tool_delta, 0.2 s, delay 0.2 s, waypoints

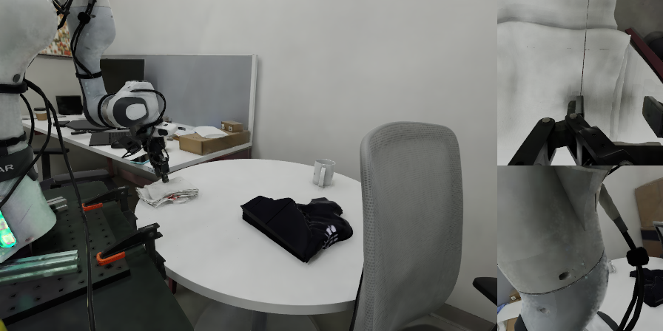R -299 362 852, 13 99 8, -63 2 77, 58. Camera 399, 2 33 94, 100 -6 0

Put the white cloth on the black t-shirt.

R498499494499503499499
